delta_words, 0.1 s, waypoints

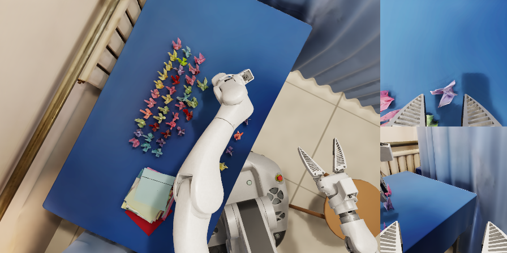R 447 1058 -15, -22 38 90, 97 0 24, 119. L 124 1180 228, 3 97 24, 50 20 -84, 54. Camera 1269, -1 100 5, 100 1 0

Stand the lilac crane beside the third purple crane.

L down 11 away 1 cw 1 open 1
